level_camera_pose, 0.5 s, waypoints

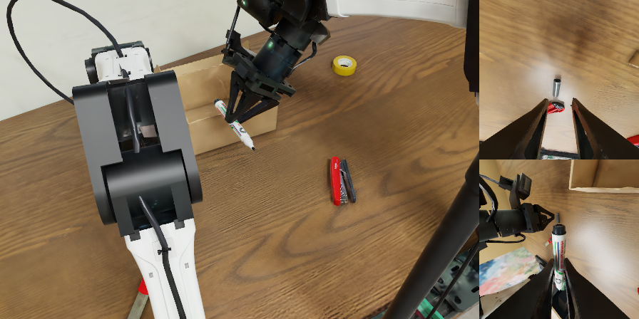R -8 516 528, -56 75 -35, 65 66 37, 14. L -158 628 481, 1 100 -4, 75 2 66, 36. Camera 694, 0 76 65, 100 0 0
R498629382444575465565566537014 L461657370501600496575502566036

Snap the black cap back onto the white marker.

R498629382444575465566566537000 L461661367501600497581501559036
